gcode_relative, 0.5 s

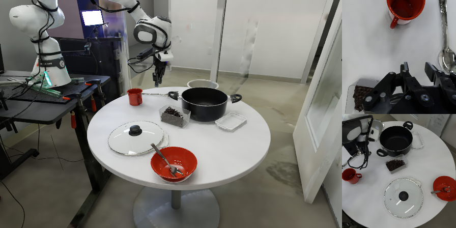R 567 89 144, -15 13 -98, 17 98 11, 36. Camera 838 -971 549, -16 86 -48, 98 19 0

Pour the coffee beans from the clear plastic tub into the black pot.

G91 G1 X28.9 Y-50.2 Z2.4 A-0.3 B0.9 C-2.7 S30.8
